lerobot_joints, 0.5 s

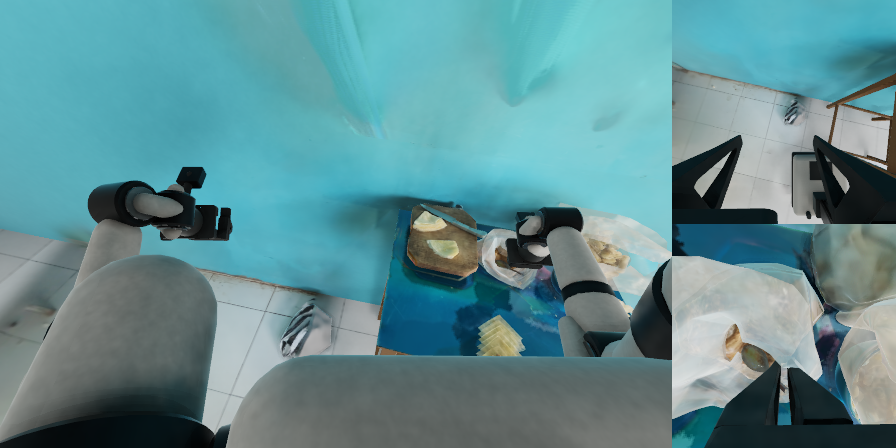R joints -7 25 12 -87 14 73 0, 510 -439 36, 28 -25 -93, -22 -96 19, 7. L joints 10 38 28 -132 63 83 19, 480 345 198, 58 1 -82, 1 -100 0, 89. Torso joints 683. Base. Camera 63 61 645, 70 0 -72, 1 -100 0
{"right_j1.pos": -6.8, "right_j2.pos": 24.6, "right_j3.pos": 12.2, "right_j4.pos": -87.4, "right_j5.pos": 14.2, "right_j6.pos": 73.2, "right_j7.pos": 0.0, "right_grip.pos": 8, "left_j1.pos": 10.1, "left_j2.pos": 37.9, "left_j3.pos": 27.9, "left_j4.pos": -132.5, "left_j5.pos": 62.9, "left_j6.pos": 83.3, "left_j7.pos": 18.6, "left_grip.pos": 99, "t1.pos": 682.6, "forward.pos": 0.0, "left.pos": 0.0, "turn_left.pos": 0.0}

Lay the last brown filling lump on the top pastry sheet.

{"right_j1.pos": -5.8, "right_j2.pos": 25.0, "right_j3.pos": 13.4, "right_j4.pos": -92.6, "right_j5.pos": 15.3, "right_j6.pos": 77.0, "right_j7.pos": 0.9, "right_grip.pos": 7, "left_j1.pos": 10.1, "left_j2.pos": 37.9, "left_j3.pos": 27.9, "left_j4.pos": -132.5, "left_j5.pos": 62.9, "left_j6.pos": 83.3, "left_j7.pos": 18.6, "left_grip.pos": 99, "t1.pos": 682.6, "forward.pos": -0.3, "left.pos": 0.0, "turn_left.pos": 0.0}
